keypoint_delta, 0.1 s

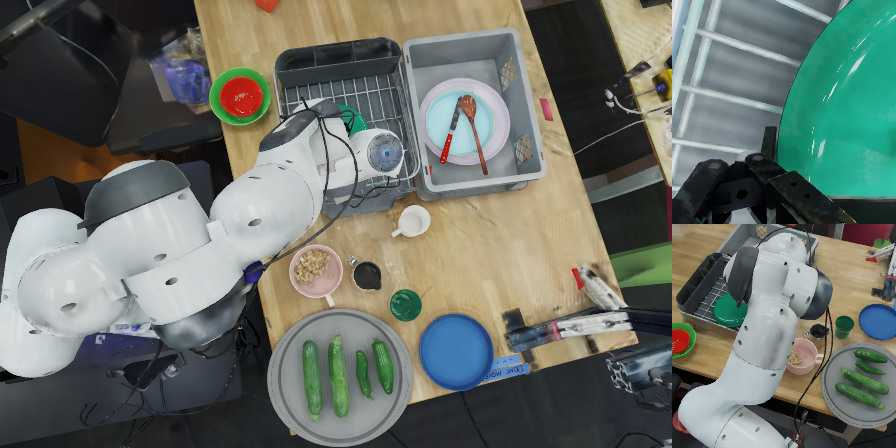R 28 1037 348, -18 93 33, -46 -38 81, 76. Camera 1114, 0 99 16, 100 0 0

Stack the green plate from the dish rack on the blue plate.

R510500490473491544485468520
